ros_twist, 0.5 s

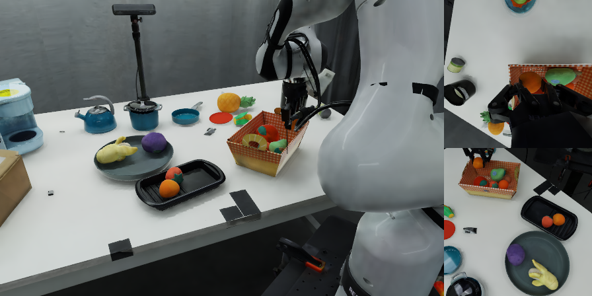R 443 -513 109, 6 -17 -98, -14 97 -18, 48. Camera -34 416 602, 56 -66 -50, -77 -64 0

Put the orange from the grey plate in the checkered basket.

twist: {linear: {x: 0.004, y: 0.010, z: -0.082}, angular: {x: 0.00, y: 0.00, z: 0.00}}
gripper: {position: 0.007}
